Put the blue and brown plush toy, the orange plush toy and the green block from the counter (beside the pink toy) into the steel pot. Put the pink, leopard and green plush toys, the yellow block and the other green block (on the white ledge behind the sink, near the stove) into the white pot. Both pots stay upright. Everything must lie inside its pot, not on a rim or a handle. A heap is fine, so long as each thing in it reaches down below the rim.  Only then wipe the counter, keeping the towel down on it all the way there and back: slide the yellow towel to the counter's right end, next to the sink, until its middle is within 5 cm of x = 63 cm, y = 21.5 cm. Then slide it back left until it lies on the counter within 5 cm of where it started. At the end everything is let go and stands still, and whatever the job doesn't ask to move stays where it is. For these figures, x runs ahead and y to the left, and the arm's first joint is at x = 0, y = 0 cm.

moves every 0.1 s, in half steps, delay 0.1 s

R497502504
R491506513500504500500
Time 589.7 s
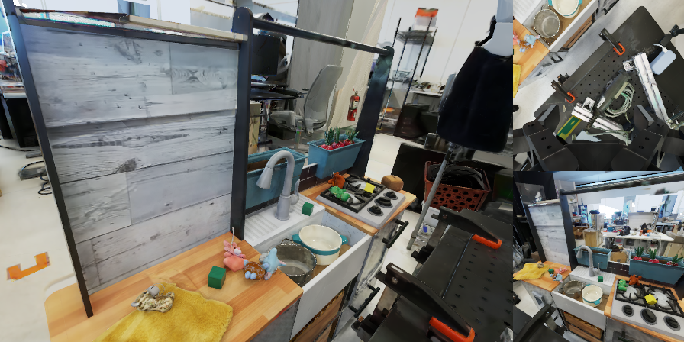C524 R591482323502600499600498496085

R479512530500510500500
R467522545500518500500
R453532559500522500500
R442544569500526500500
R429554577500530500500
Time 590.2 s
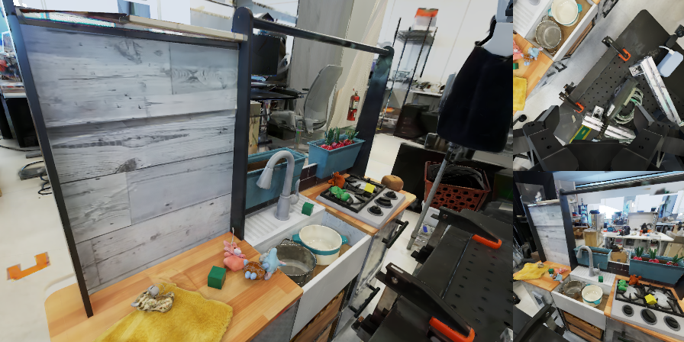C524 R584486332502600499599498484085

R417568581500534500500
R406582580502538499500
R398598577502540499500
R389614573500542500500
R382628565501544502500
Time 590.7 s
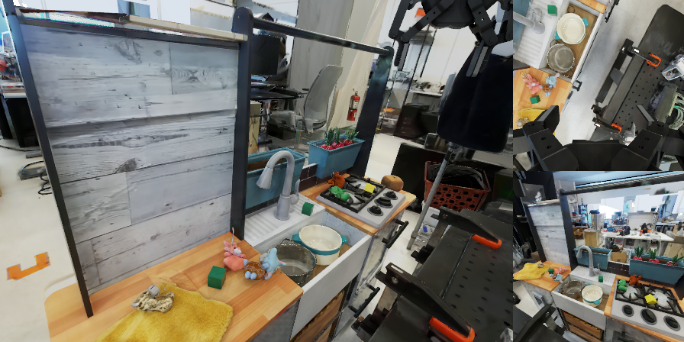C524 R562506352502600500589498455085

R379640553501544502500
R378650538500544500500
R381660525498544501500
R385664510500544500500
R394666497500542500500
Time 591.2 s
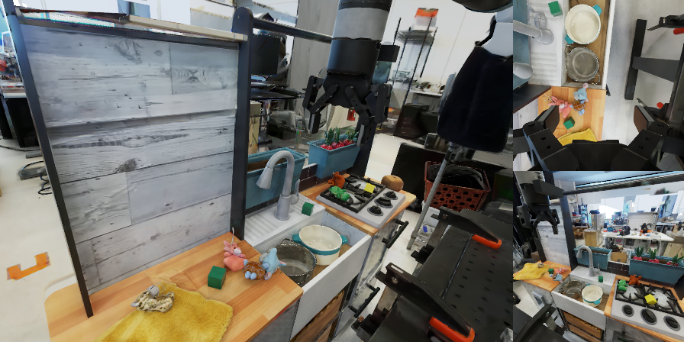C524 R535539361501600500568500427085

R401666484500540500500
R414660475498536501500
R424650468500534500500
R439636466500530500500
R451620464500526500500
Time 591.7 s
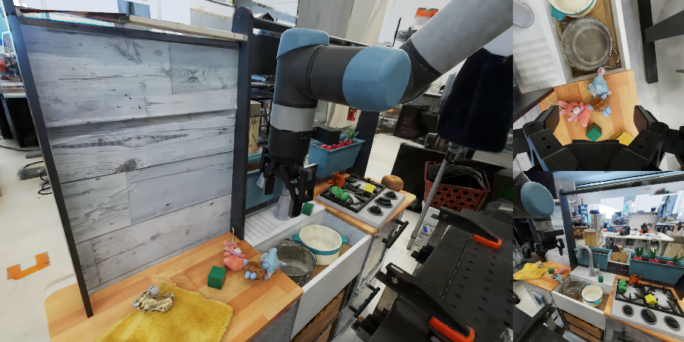C524 R515573357500600501545500410085

R464598467498520501500
R473572473497514499500
R484546481499510498500
R493522490
R500508496
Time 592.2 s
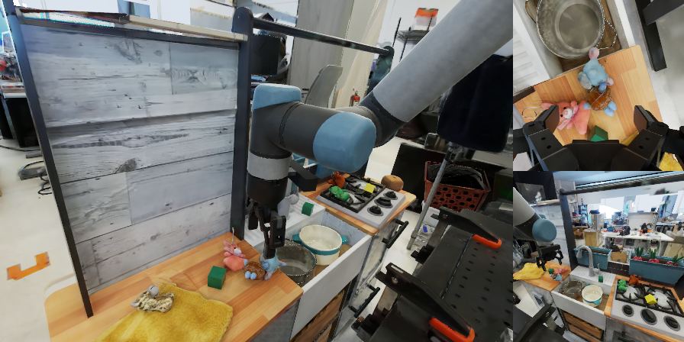C524 R510588352501600500534500406085

R501502497
R503504496
R503504496
R503504496
R503502496
R503502496
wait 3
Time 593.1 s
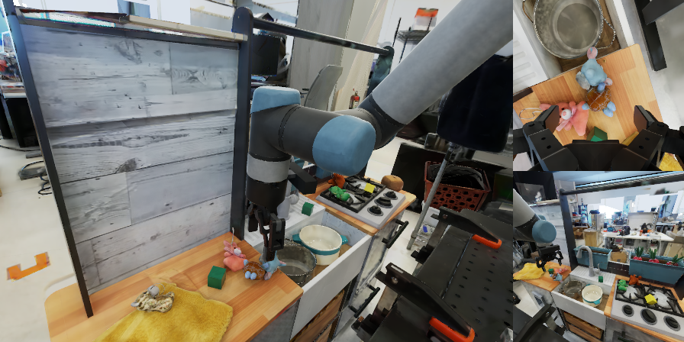C524 R510588352501600500534500406085

R500512500500500500479
R500522500500500500479
R499532498500500500480
R499530498500500500495
R497530499
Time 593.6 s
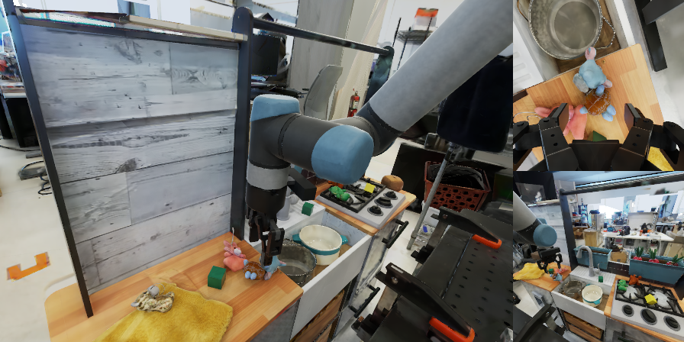C524 R510593351501600500534499406064

R498530501
R496532502
R498530501
R497530504
R497530504
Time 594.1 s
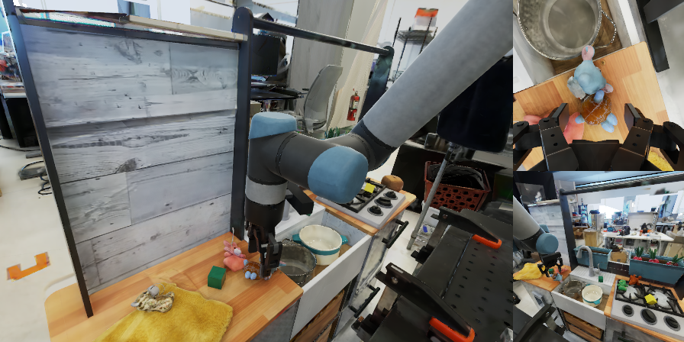C524 R510600351501600500534499406064

R497526504
R498520501
R499512503
R497510504
R497504504501500502460
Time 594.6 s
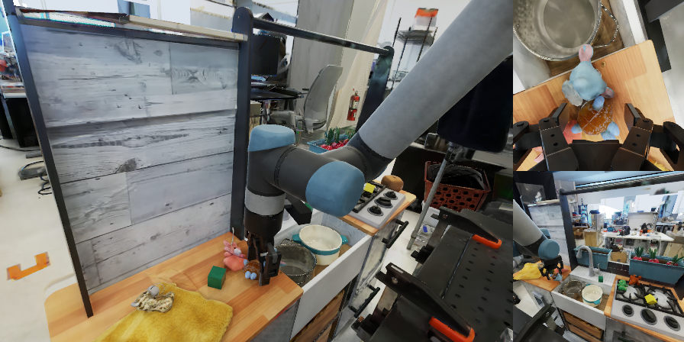C524 R510604351501600500534499406064

R497502504501500502460
R497498504501500502460
R497496504500500500460
R499496503500500500467
R499494503500500500470
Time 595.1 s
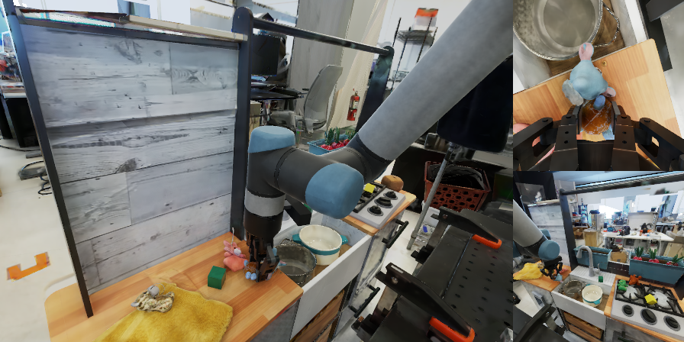C524 R510605351501600500534499406030

R499494503501500502470
R499492503501500502470
R499482503
R499472503
R499462503
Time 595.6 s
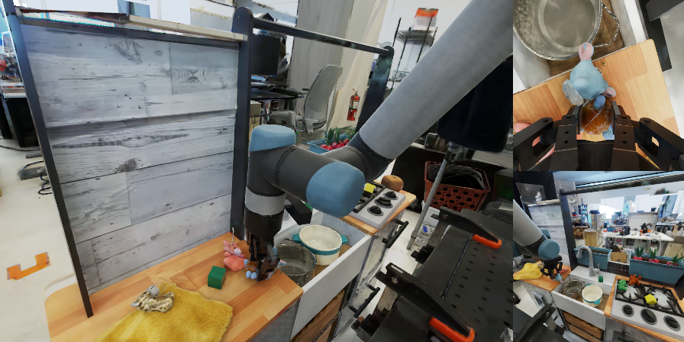C524 R510603351500600500534500406030

R499460503
R511450517501516502490
R522444531501532506490
R535438549500546509490
R540440554501546511490
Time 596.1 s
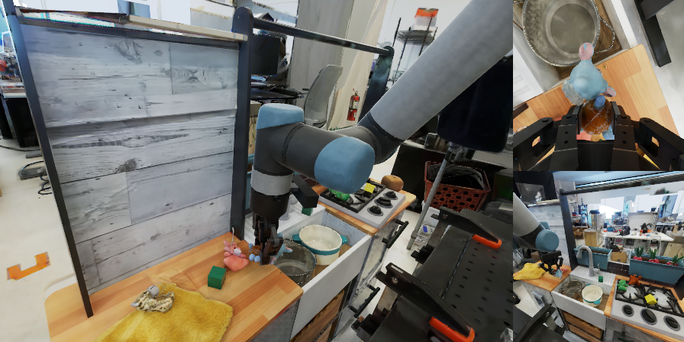C524 R512594354499600500523500403030

R527460536501530506490
R511480517501512502490
R499494503
R499496503
hold
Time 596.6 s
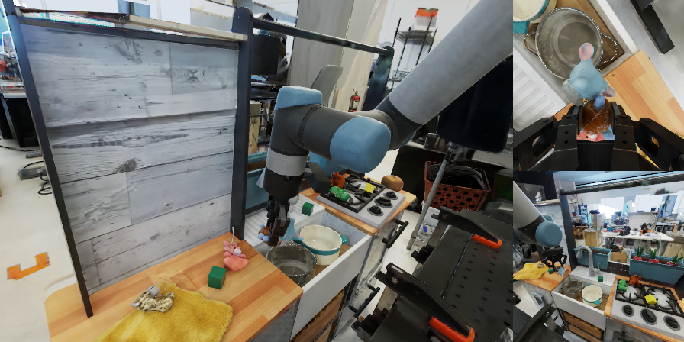C524 R517588360496600500507501400030

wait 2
R505508511501508502490
R524534540501528506490
R548566570501552511490
R566590588500566513490
R568588580499564512490
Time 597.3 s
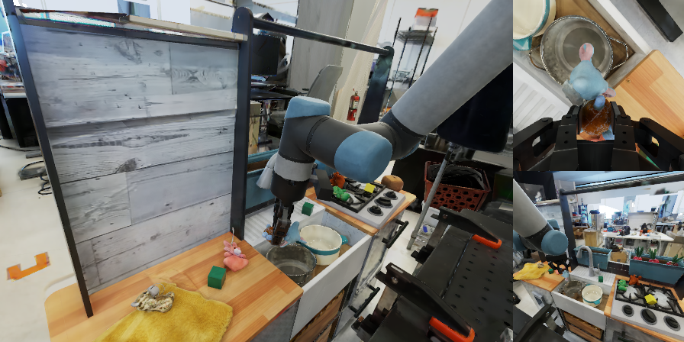C524 R523597370490599503481502402030

R552566557498546510490
R528534526498522505490
R510512506498506501490
R502504499
R502504499
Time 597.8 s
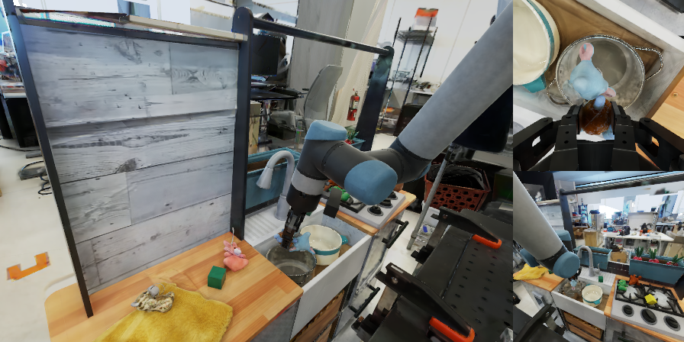C524 R530605377487599505462500407030

hold
R501504497
hold
R499512498
R500522500
R498530501
R498530501
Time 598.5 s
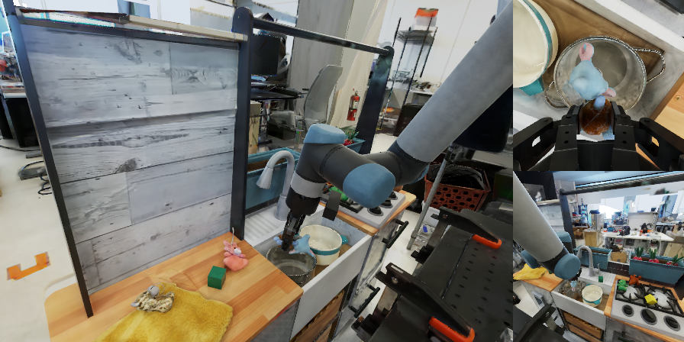C524 R530608377488599504462499408030

R497528499
R497528499
R496528500
R496530502
R496528502
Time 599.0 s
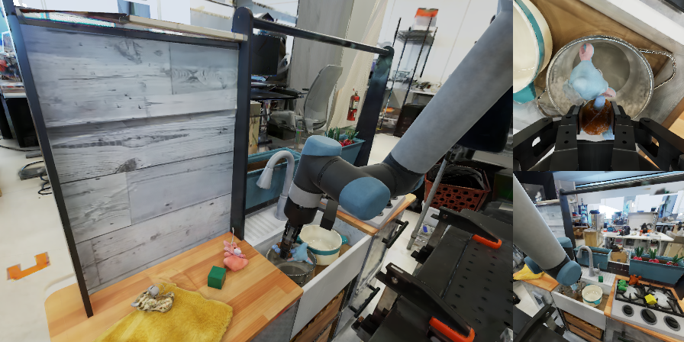C524 R529614377488599504462499408030

R498528501
R498528501
R498530501
R498530501
R498528501
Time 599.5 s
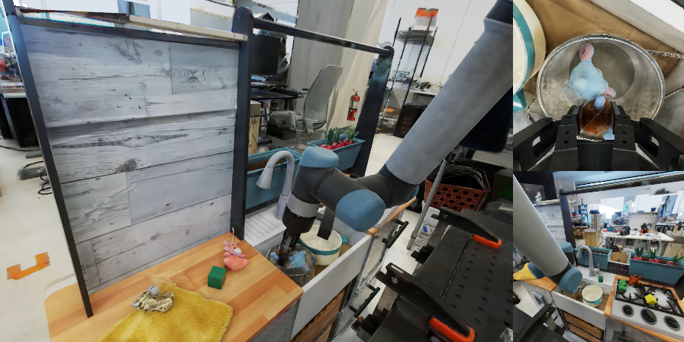C524 R529620377488599504462499408030

R500526500
R498522501
R498518501
R498514501
R500508500502500499514
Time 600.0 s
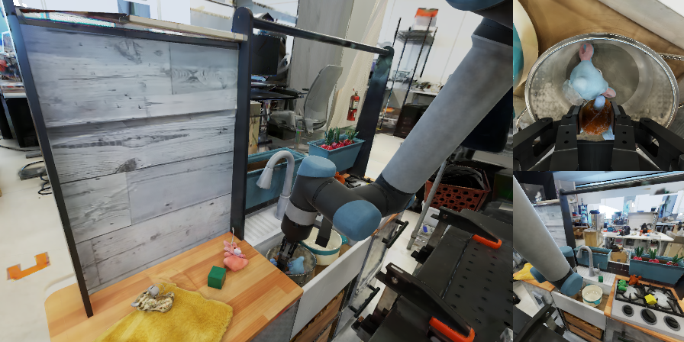C524 R529625377488599504462499408030

R500502500502500499514
R498498501500500500514
R499498498500500500509
R500486500
R501472502
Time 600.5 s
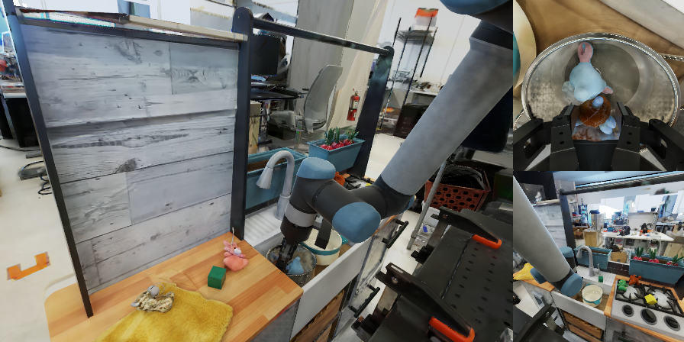C524 R529625377488599505462500408044

R499450503
R498436501
R498426501
R499424503
R487430491498516501500
